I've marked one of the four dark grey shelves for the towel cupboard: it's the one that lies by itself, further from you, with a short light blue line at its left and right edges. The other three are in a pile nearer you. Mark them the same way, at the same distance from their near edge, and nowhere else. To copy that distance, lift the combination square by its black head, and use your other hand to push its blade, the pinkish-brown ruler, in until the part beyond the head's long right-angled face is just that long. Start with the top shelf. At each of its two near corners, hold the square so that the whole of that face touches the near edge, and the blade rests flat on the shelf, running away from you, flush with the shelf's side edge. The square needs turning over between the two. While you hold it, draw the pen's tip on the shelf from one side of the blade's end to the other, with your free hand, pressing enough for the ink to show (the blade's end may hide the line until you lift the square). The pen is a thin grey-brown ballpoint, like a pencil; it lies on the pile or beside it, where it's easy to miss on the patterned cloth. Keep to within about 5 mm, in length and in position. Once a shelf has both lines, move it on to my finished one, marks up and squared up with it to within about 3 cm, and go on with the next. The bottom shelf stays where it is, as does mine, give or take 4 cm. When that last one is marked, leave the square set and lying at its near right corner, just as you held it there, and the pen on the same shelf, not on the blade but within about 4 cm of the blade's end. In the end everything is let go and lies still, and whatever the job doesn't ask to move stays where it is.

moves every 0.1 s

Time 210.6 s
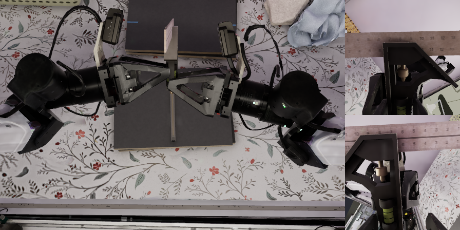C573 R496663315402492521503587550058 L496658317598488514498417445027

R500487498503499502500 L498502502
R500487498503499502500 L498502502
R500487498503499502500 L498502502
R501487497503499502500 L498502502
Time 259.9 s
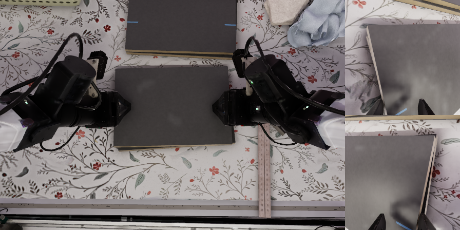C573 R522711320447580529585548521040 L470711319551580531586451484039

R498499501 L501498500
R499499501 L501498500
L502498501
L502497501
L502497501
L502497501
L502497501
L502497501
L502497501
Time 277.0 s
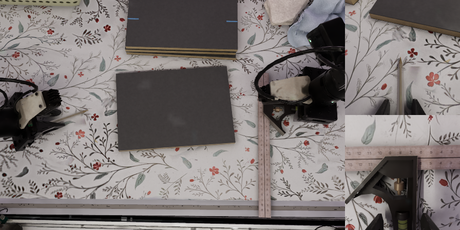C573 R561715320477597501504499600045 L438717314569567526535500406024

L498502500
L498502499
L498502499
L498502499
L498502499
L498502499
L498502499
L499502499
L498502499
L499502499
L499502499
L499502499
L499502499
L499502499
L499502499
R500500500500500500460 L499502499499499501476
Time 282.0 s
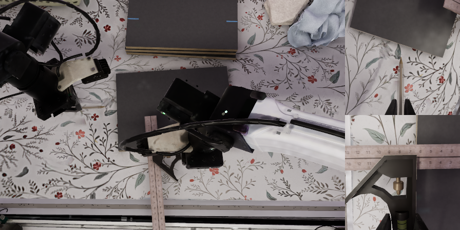C573 R502705294475597498489499599027 L450701316534594492536479409007

R450483496505500509490 L518481504497501503494
R451483496505501508490 L519481503495501505494
R455482499505501508490 L520481504496501504494
R461490499504501506490 L522482503495502505494
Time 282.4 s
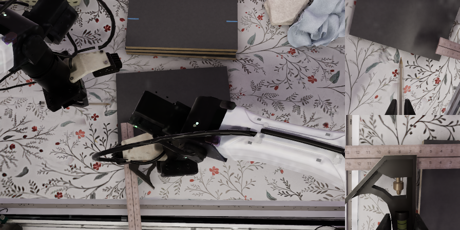C573 R492706291473596498487498599027 L454699317527595487537477410007

R471497500502501504490 L520483500493501507494
R480502507502503502490 L521486500493501506494
R485504510502503501490 L520490499494501505494
R489500510502503502490 L515492496496501503494
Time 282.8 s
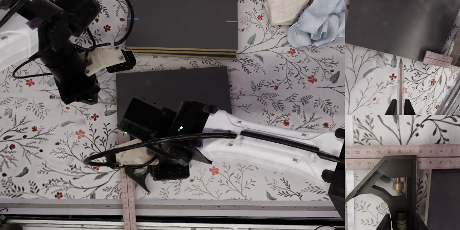C573 R491713290478598497488501599027 L457699318519596479538473412007

R488494511503503504490 L512494496
R487490511503503505490 L513496498
R486489511503503505490 L514497500502500497494
R486489511503503505490 L514496500502500497494
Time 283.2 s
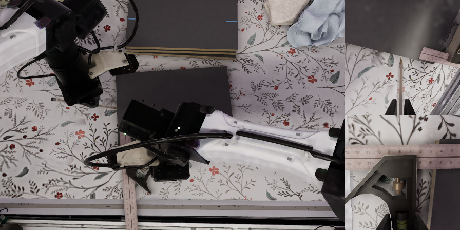C573 R491714290479598496488502599027 L458700317516596476539472412007

R487491511503503505490 L514499501502500497494
R489493511503503504490 L514501500502501496494
R490495511503503504490 L515503500502501496494
R490497511502503503490 L514504500502501496494
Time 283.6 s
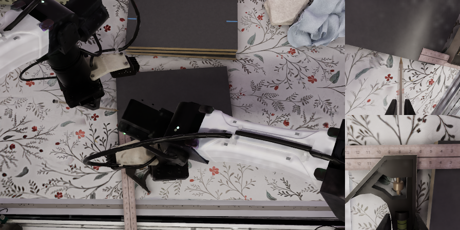C573 R490714290479598496489501599027 L458701316515596476540471413007

R490496511502503503490 L515501501502501496494
R490496511502503503490 L514498501503501496494
R492496510502502503490 L514495502503501496494
R492495509502502503490 L513494501503501496494
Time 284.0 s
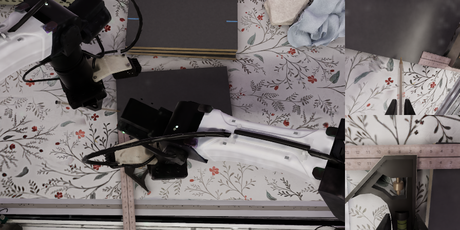C573 R490714291479598496489501599027 L459703317515596476539472413007

R492495509502502503490 L513494501502501496494
R493495509502502503490 L512494501502501496494
R494495507502502503490 L511494501502501496494
R495495504502501502490 L509494502502500496494
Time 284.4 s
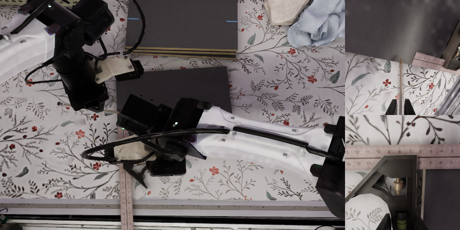C573 R489715293478598497491501600027 L460703316515596476538472412007

R495495502 L507494503502500496494
R495495501 L505494503501499497494
R495495500 L504494502
R496495499 L503494501
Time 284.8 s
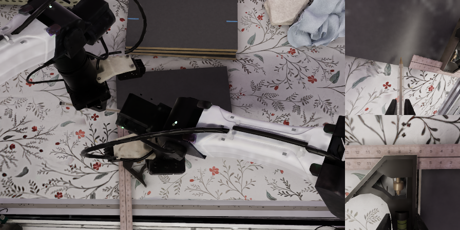C573 R489715294478598498492500600027 L461703316517596477538472412007

R496495499 L502495501
R497496500 L501496501
R498496500 L500497501
R499497500 L500497501
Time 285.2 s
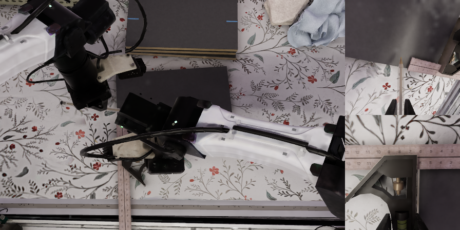C573 R488714294477597499492500600027 L461702317518596477538472412007

R499498500 L500497501
R499498500 L500497501
R500498500 L500498501
R500498499
R500498500
R500498499
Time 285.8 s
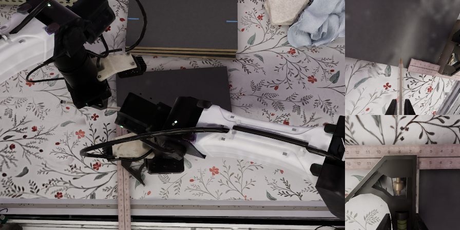C573 R488714294477597499492499600027 L462702317518596478538472412007

hold
R500498499
R502499502 L500501498
R503500505500501500490 L500502497
R503500504 L500502497
R503501503 L500504495
R503502504 L501506493
R504503504 L501507491
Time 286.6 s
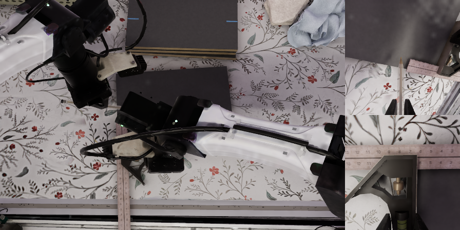C573 R488714294477597499492499600027 L462701317519596479538473412007

R505504504 L500509489
R505505504 L499510489
R506506503499500498490 L499510489
R506506503 L499509491
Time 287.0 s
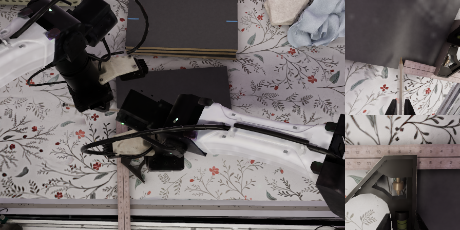C573 R488714295476597499492499600027 L463702315519596479538473412007

R506506503 L498508492
R506506503 L498507493
R506506503 L497507494
R505505502 L497508494
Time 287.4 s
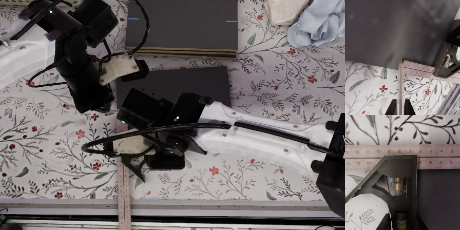C573 R488714296476597499492499600027 L463702315519596479538473412007

R505506502 L497508493
R505505501 L497507494
R504505500 L499504496
R504505500
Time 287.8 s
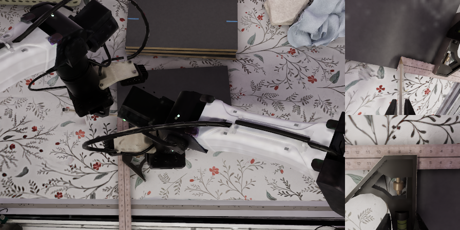C573 R489714296476597498492500600027 L462704314518596478538472412007

R503505499
R503505499
R502505499
R502504499
R501503499
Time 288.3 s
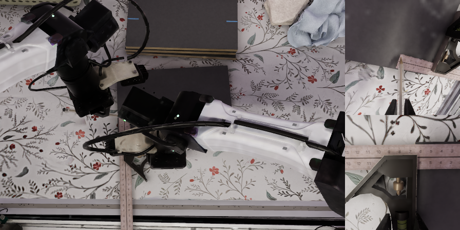C573 R489715296478597499493500600027 L462704314518596478538472412007

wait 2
L498498505
L496496510
L496494513
L497492517
R499494495 L497494515
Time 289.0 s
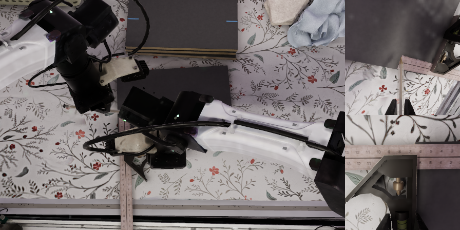C573 R489715296478597499493500600027 L463701316520596479538473412007

R498486492 L496499511
R498479491 L495504506
R498472491 L496505505498500502494
R497466490 L496505506
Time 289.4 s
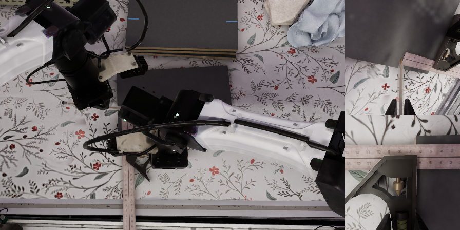C573 R491714296481598498493500600027 L463700316520596479538473412007

R493460489 L497505506
R484460487503498508490 L497504506
R476461485505496513490 L497502504
R479473489504496512490 L498500502
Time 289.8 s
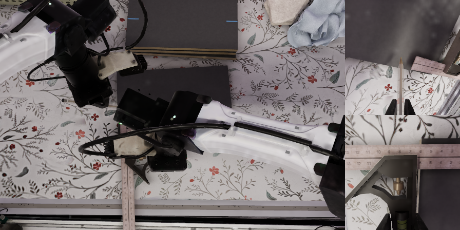C573 R490711294481598499491499600027 L462702318519596478539472412007

R483482495503498511490
R488486499502499509490
R492492500501500506490
R493494499500500505490
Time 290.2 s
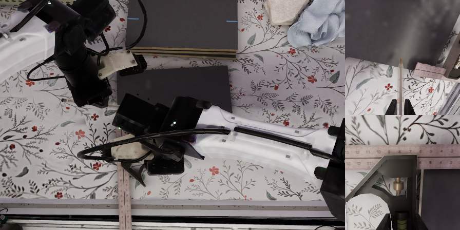C573 R488711293479598500491498600027 L462702318519596478539472412007

R493496499500500504490
R495499500
R496501500499500502490
R497502500
